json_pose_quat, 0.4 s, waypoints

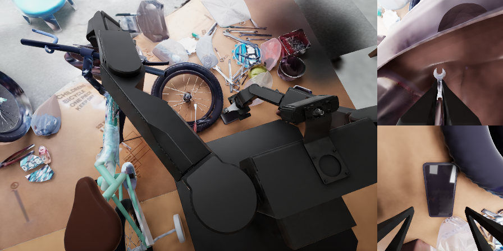R 347 -138 64, 0 0 -100, 99 11 0, 99. L 607 364 395, 0 -18 -98, -96 29 -5, 8. Camera 36 256 1075, 29 -10 -95, -31 -95 0
{"right": {"position": [0.347, -0.138, 0.064], "rotation": [0.002, -0.668, -0.744, -0.001], "gripper": 0.099}, "left": {"position": [0.607, 0.364, 0.395], "rotation": [0.056, 0.591, -0.802, 0.074], "gripper": 0.008}}

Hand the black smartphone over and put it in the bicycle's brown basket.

{"right": {"position": [0.348, -0.139, 0.064], "rotation": [0.001, -0.668, -0.744, -0.001], "gripper": 0.100}, "left": {"rotation": [0.057, 0.591, -0.801, 0.079], "gripper": 0.023}}
